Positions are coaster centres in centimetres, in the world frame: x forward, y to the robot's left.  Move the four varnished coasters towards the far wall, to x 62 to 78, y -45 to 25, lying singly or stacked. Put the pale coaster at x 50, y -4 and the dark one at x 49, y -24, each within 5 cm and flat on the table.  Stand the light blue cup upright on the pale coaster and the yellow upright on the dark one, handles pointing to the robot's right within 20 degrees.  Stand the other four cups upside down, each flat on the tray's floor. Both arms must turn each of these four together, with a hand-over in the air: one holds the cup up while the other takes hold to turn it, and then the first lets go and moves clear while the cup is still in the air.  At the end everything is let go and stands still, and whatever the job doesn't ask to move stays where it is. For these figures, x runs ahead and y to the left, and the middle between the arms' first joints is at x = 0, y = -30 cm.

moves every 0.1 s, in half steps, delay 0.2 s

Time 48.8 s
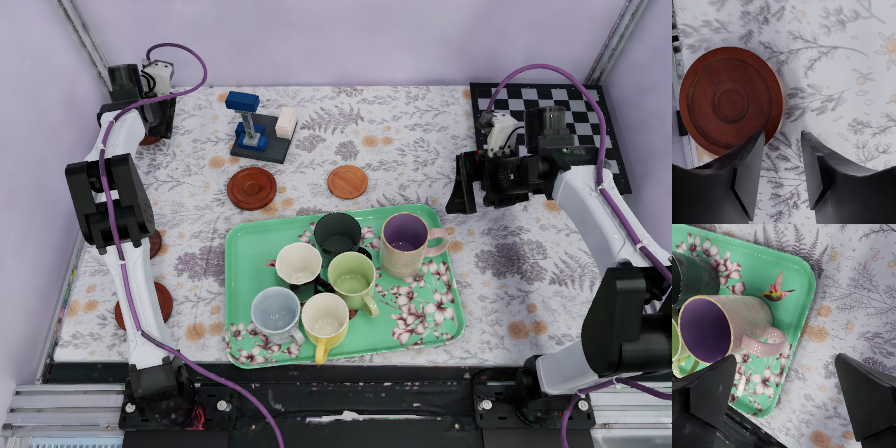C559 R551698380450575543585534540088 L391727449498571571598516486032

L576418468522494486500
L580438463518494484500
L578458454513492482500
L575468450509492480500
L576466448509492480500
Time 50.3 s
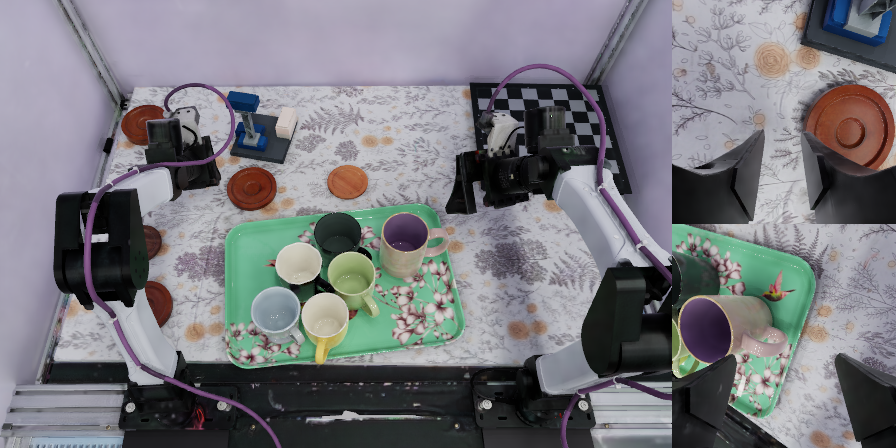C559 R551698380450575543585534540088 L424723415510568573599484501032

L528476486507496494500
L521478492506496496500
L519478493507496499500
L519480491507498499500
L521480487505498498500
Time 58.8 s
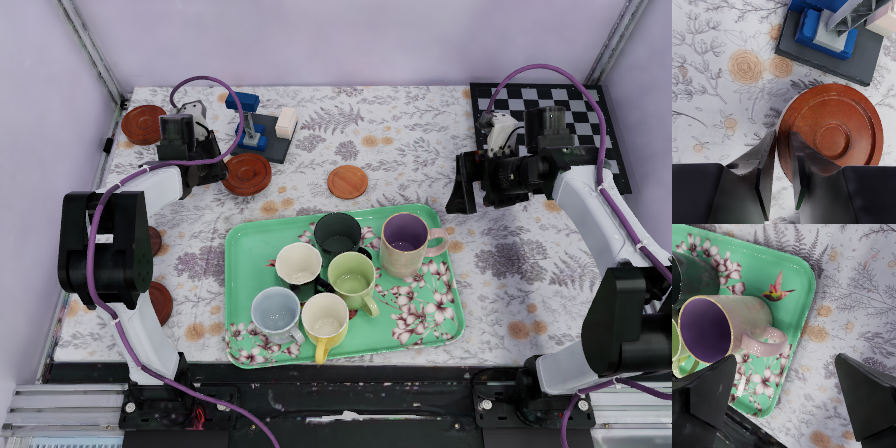C559 R551698380450575543585534540088 L428720417510566575597477507011

L418448498502482501490
L404454509502478501490
L406464519502478501490
L425474521500482500490
L437498538496482498490
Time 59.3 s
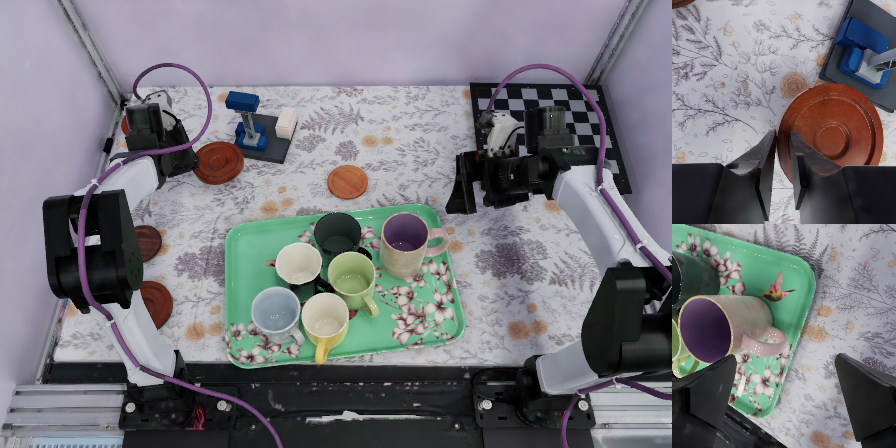C559 R551698380450575543585534540088 L414714420501564577596477518011

L446526546492480499490
L455536546490478498490
L461540553490476498490
L464534556490472498490
L466528570494472499490
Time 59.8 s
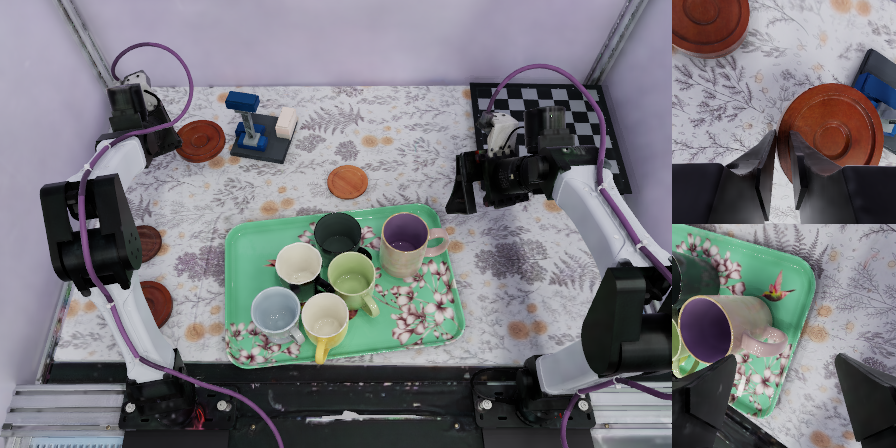C559 R551698380450575543585534540088 L404712431495562578594477524011

L471536570494470499490
L473546565492470499490
L481550557492472499490
L486562551493476497490
L487570543493476497490
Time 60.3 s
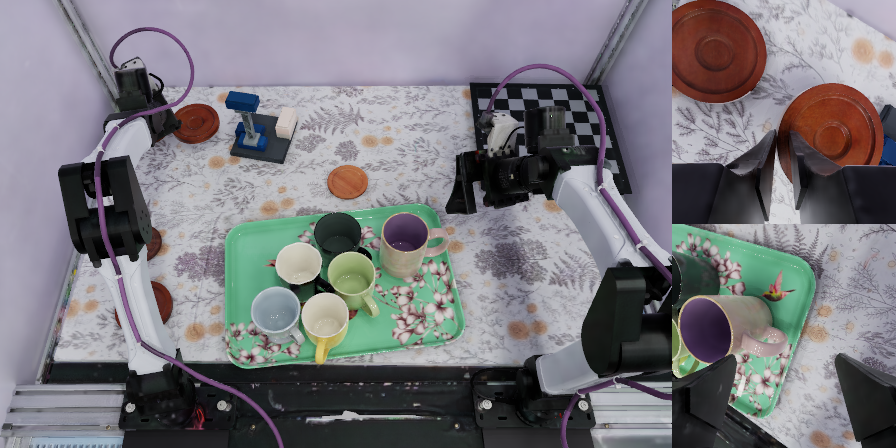C559 R551698380450575543585534540088 L398718448485562577591478536011

L489554524493480497490
L490552508492484499490
L494548499494486499490
L496536500497490501490
L497532501500490500490
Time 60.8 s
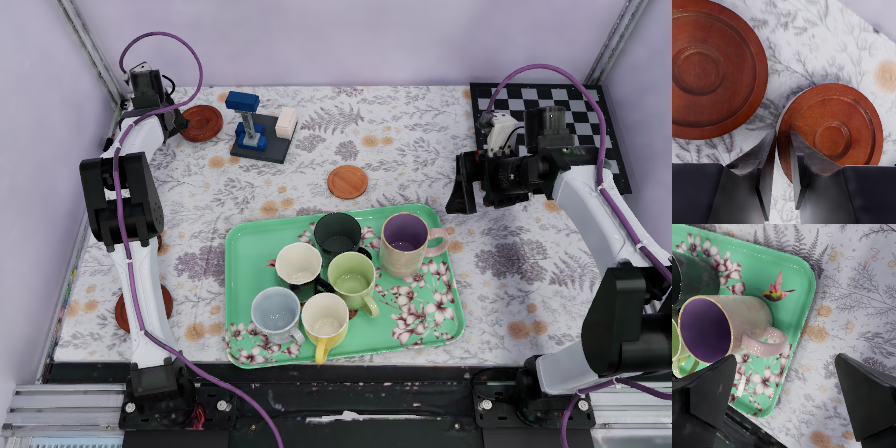C559 R551698380450575543585534540088 L397729455480565574587477543011

L498522499500492500490
L498520495497492501490
L499520493496492500522
L500520491496492500522
L500520491496492500520
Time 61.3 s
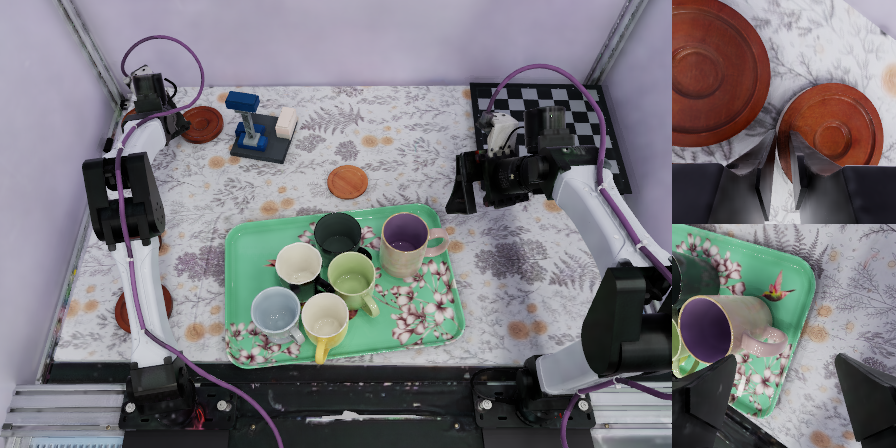C559 R551698380450575543585534540088 L397731457479564574587477544011

L500520491496492500500
L500520491496494500500
L500520491496496500500
L498516490
L499502488
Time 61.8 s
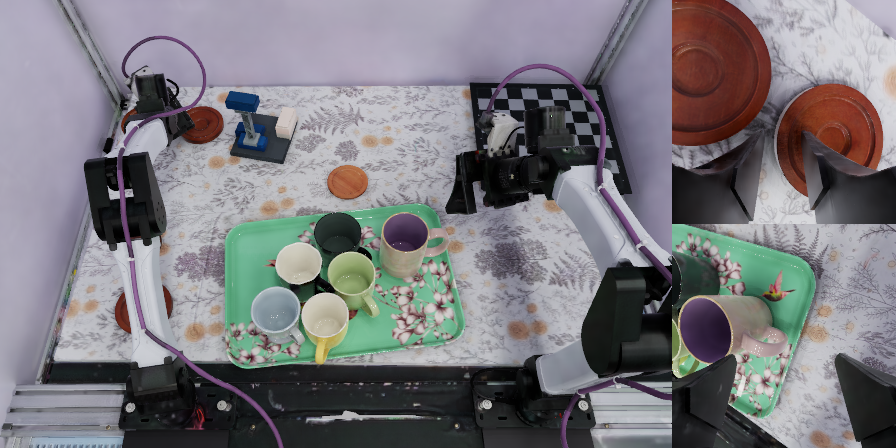C559 R551698380450575543585534540088 L397732457477563574586477546032

L501490487
L503460484
L505432480494500499500
L505420478494502499500
L507410479
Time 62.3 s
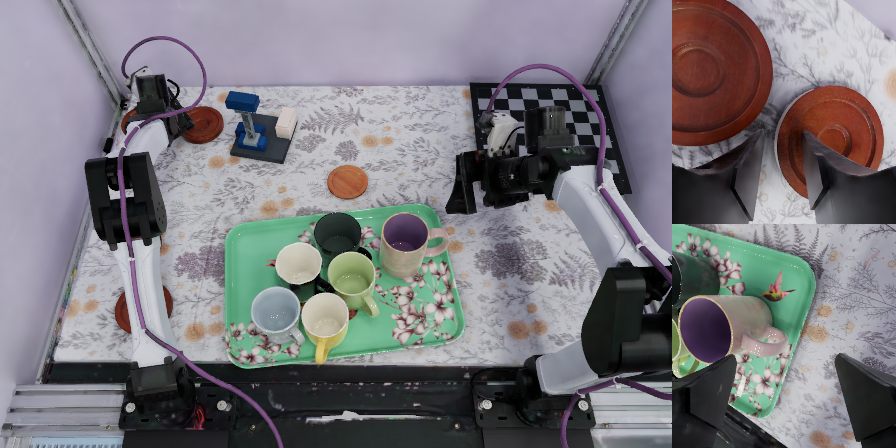C559 R551698380450575543585534540088 L397732457476563574585477547032

L506410487
L503410497505502502500
L502410505510502502500
L500410509512502503500
L500410509512502503500
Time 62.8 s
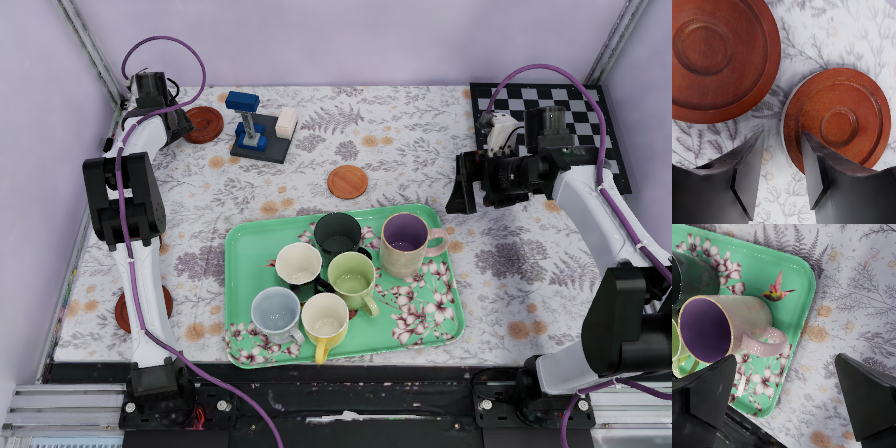C559 R551698380450575543585534540088 L397732453477569569585480549032

L500408511513502501500
L500412511514502502500
L500430511512502503500
L499464506506502501500
hold
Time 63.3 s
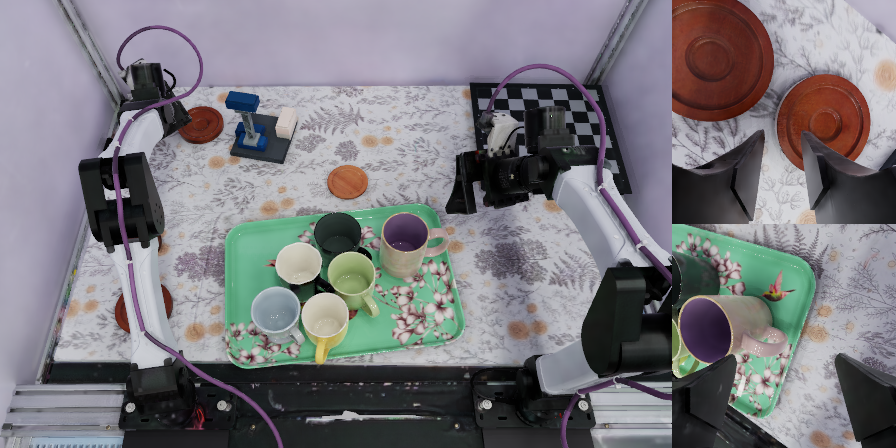C559 R551698380450575543585534540088 L397723453477566571585478548032

L502530496494502499500
L503538493492502499500
L502536495494502499500
L502534495494500499500
L501534494494500499500
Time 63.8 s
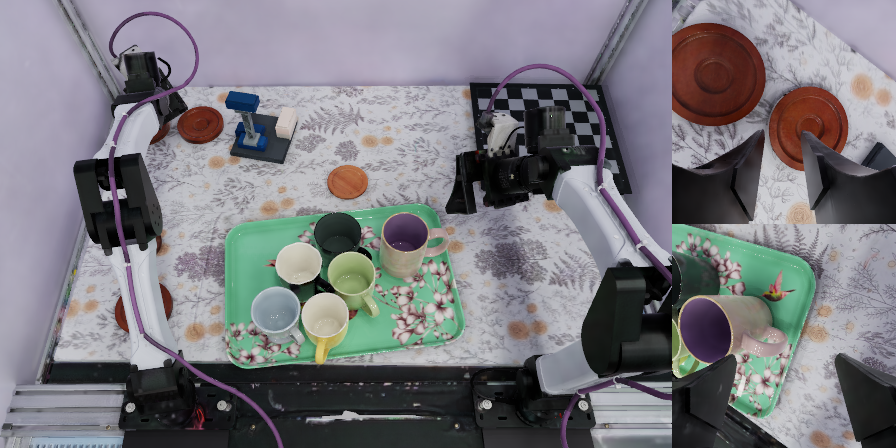C559 R551698380450575543585534540088 L397716455476563574585477547032

L502534495494500499500
L501532494494500499500
L502530495
L502520496
L500504500
L499494502
L499492502
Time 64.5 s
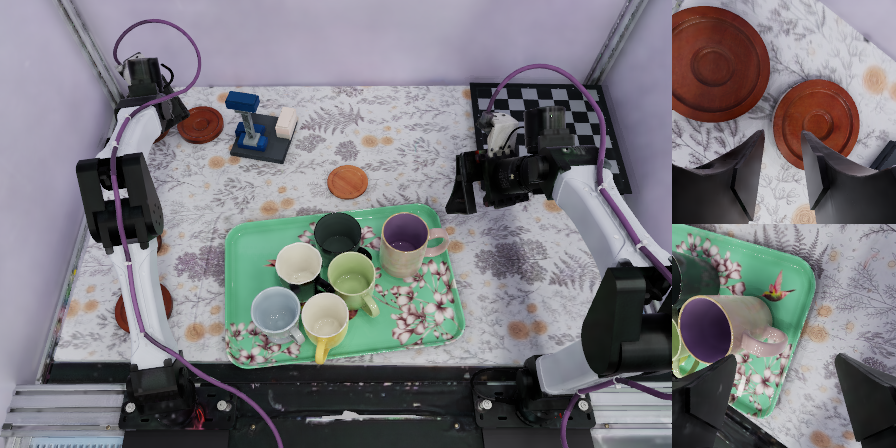C559 R551698380450575543585534540088 L397721454476566572585478548032

L499492502
L499492502
L499492502
L499492502
L499492502
L499492502
L499492502
L500482500
L499472497502502501500
L496460479
L495448458500506500500
L492446431501506498500
L488432420507506499500
L485430425511506500500
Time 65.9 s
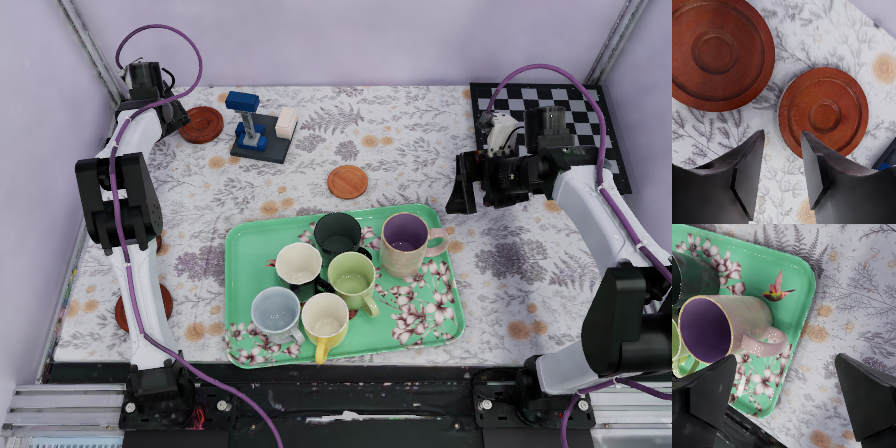C559 R551698380450575543585534540088 L398723449478568569586480547032

L475436429513504499500
L474450431513504499500
L476466421511504500500
L481468445509504500500
L481464450511504500500
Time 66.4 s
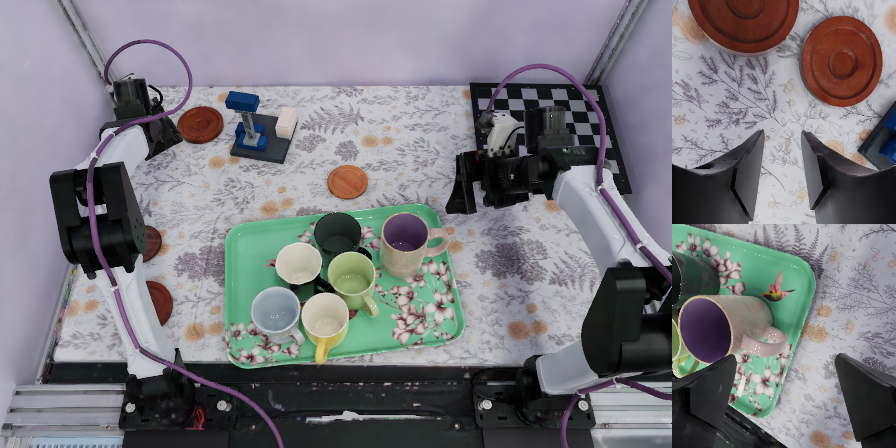C559 R551698380450575543585534540088 L398719432481570569587480545032

L482462448513506501500
L482474422509506500500
L482470442509504500500
L482466448511504500500
L482470446513506501500
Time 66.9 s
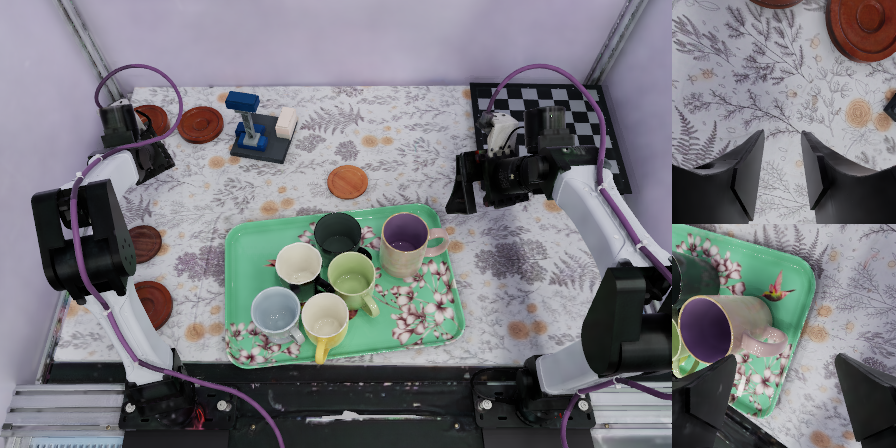C559 R551698380450575543585534540088 L396719417483571569588480543032

L485482421507506499500
L483480440507504499500
L483474444509504500500
L487478441509506500500
L488490418505508498500
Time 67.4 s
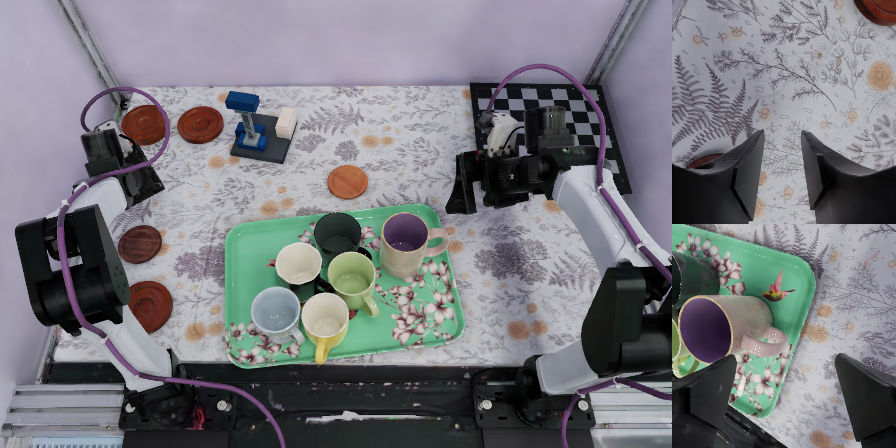C559 R551698380450575543585534540088 L394718404484570570589479541032

L488486438505506498500
L489482442507506499500
L493488438507508499500
L492498415503508499500
L492494435503506499500
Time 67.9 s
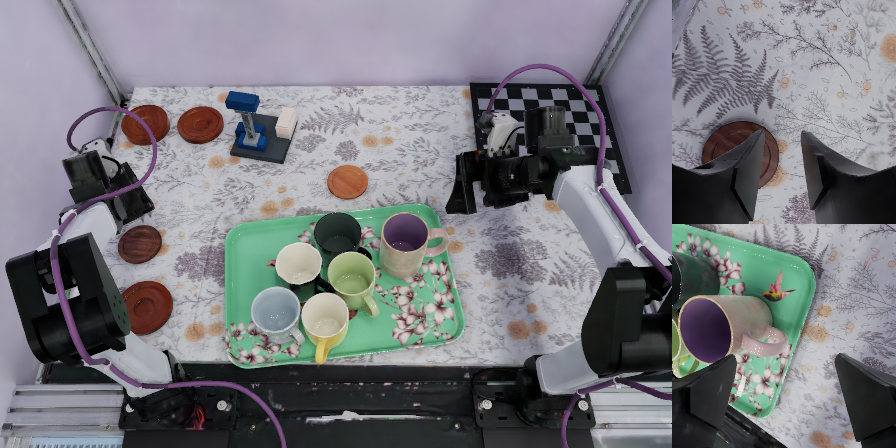C559 R551698380450575543585534540088 L392718391486569571590479538032

L493490438503508499500
L498498431502510496500
L499510405498508495500
L501508424496508494500
L506504428498510495500
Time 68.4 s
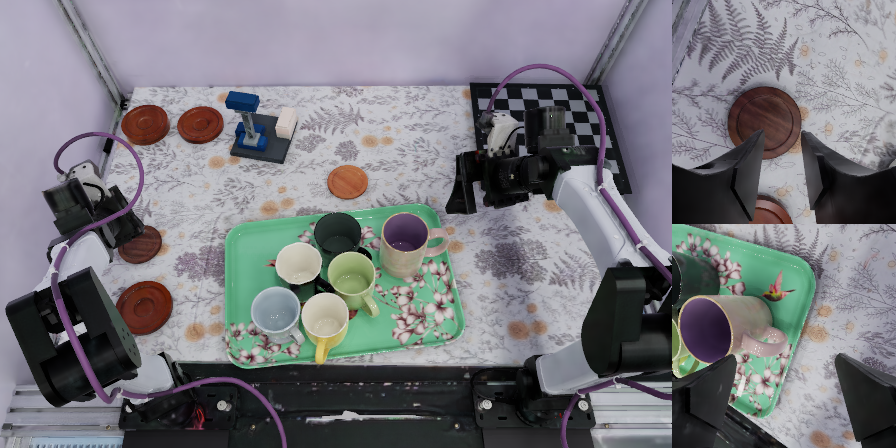C559 R551698380450575543585534540088 L389717378486567573591479536032

L507506426496512494500
L506514404495510491500
L509510425495508491500
L514510425497512492500
L517514422496514489500
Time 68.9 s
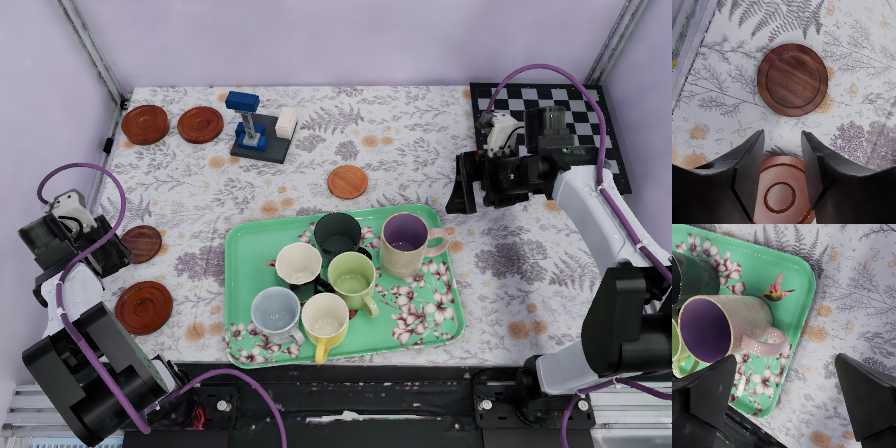C559 R551698380450575543585534540088 L386717363486568572591480536032

L517518409496514489500
L516514424496512489500
L525512439498514490500
L529512450499516488500
L526512448499512487500
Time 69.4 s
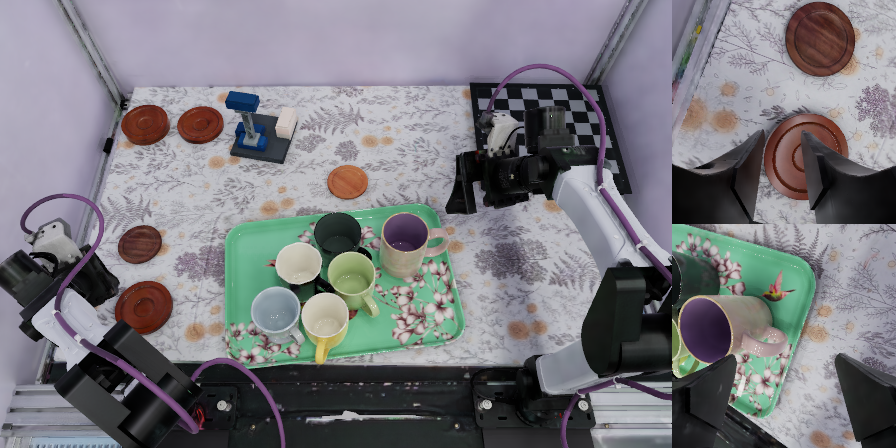C559 R551698380450575543585534540088 L384718349487568572592482535032

L525510454499510487500
L527508464501510487500
L529504476501510487500
L527502479503510488500
L524502480503508488500
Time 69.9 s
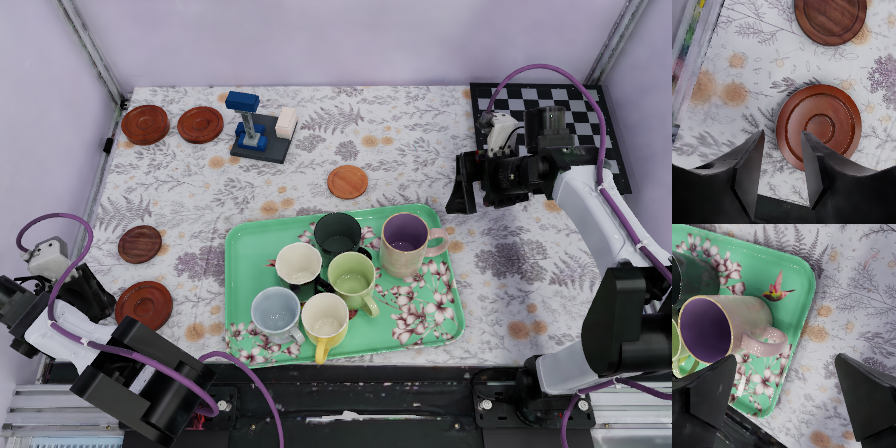C559 R551698380450575543585534540088 L384719341489570571593482532032

L522500479503506488500
L520500480505504489500
L522498486505504489500
L521496492505504489500
L522496499505504489500
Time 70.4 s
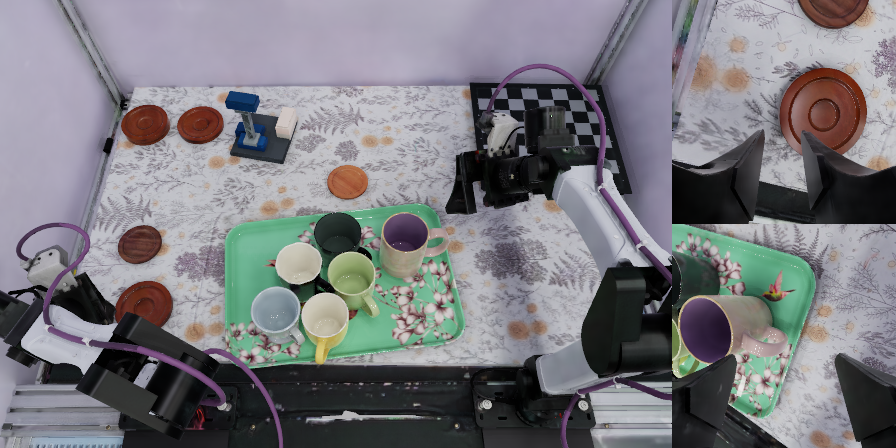C559 R551698380450575543585534540088 L384720337491571570594482530032

L522496501506504487500
L519494502506502487500
L519494502506502487500
L514496502505502489500
L510496502503502493500
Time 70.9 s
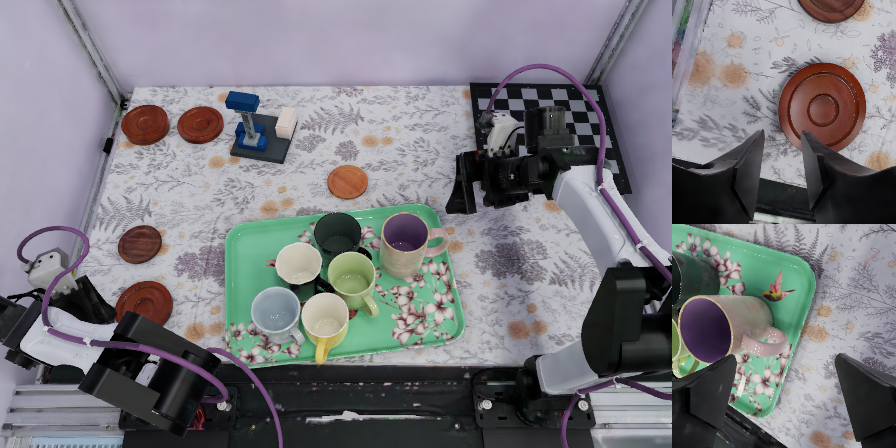C559 R551698380450575543585534540088 L385720336493571570594481529032

L504496502
L499496502
L495494502
L493494501
L493494501
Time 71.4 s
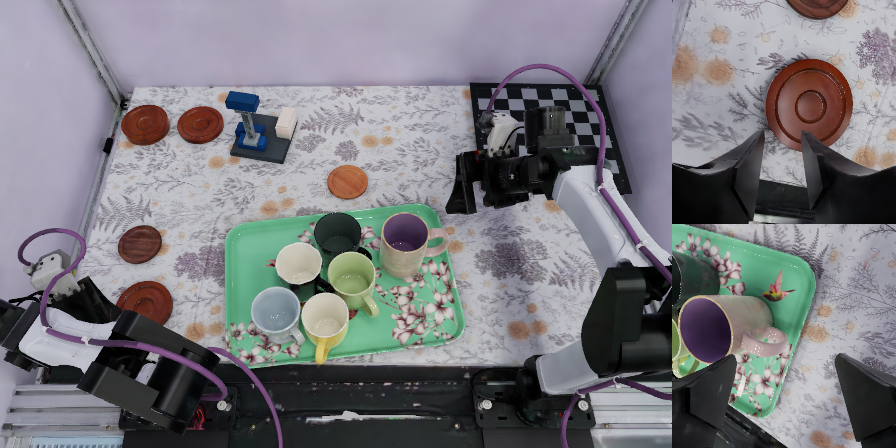C559 R551698380450575543585534540088 L388721336497570572593475528032

L493496501
L496500500
hold
hold
L496510505
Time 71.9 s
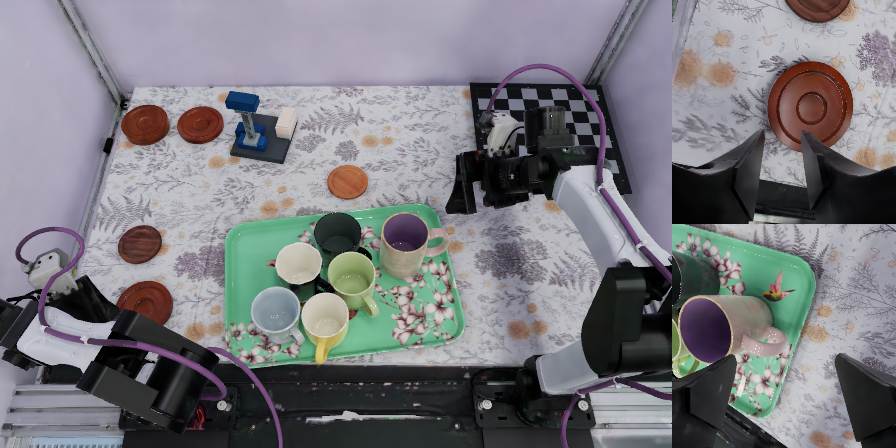C559 R551698380450575543585534540088 L387720336497570572593476528032

L495520511
L493544521
L491564529
L499576526
L496572518
L491556509498492505500
L491546505499494506500
